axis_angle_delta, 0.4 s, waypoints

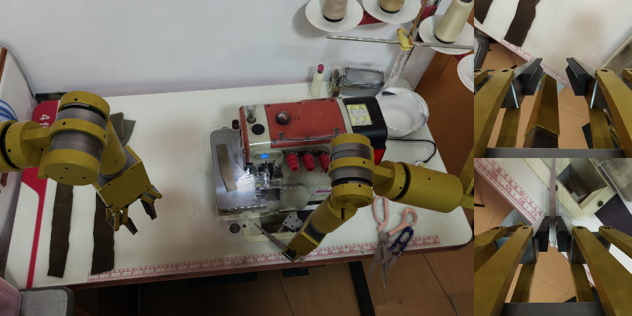R 315 -109 17, 12 13 -99, 72 -69 0, 9. L 364 207 158, 0 -1 -100, 58 -81 1, 36. Camera 9 48 986, 50 -5 -86, -11 -99 0

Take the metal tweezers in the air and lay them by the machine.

right position: -1.0 0.4 3.5; rotation: -0.14 0.10 0.99 3.2; gripper: 0.0
left position: 0.0 0.0 0.0; gripper: 3.6
